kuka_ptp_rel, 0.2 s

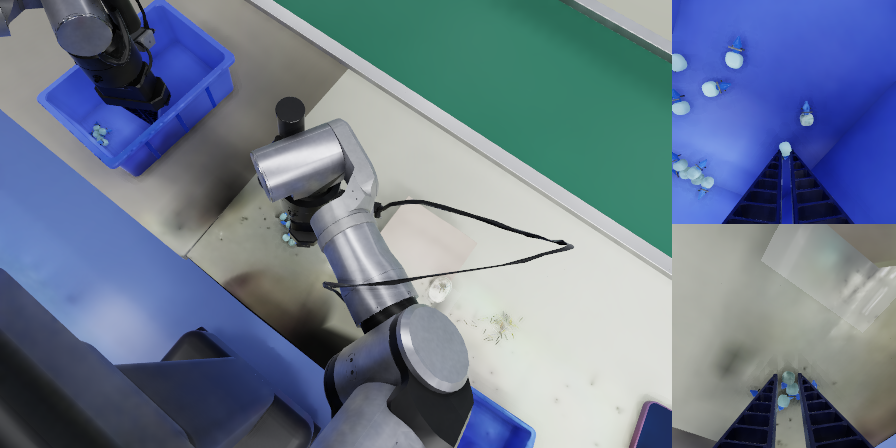R joints -61 -15 60 -71 -53 83 28, 339 11 15, 0 0 -100, -82 -57 0, 22. L joints -31 69 -43 -89 72 70 37, 323 376 29, 1 -1 -100, 49 -87 1, 10. Camera 196 -163 772, 23 17 -96, 61 -79 0

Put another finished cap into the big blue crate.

R: PTP_REL {A1 -0.92, A2 -0.49, A3 1.83, A4 0.00, A5 -1.43, A6 -1.18, A7 1.03}
R: GRIP(3.1)
L: PTP_REL {A1 0.05, A2 -0.20, A3 -0.02, A4 0.16, A5 -0.13, A6 -0.15, A7 -0.22}
L: GRIP(23.2)
